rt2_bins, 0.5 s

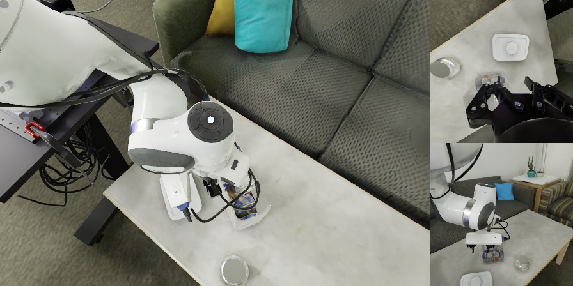R 506 17 168, -13 12 -98, -73 66 18, 69. Camera 665 -222 814, -25 46 -85, 88 48 0

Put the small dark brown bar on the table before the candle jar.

0 166 144 141 137 140 129 56
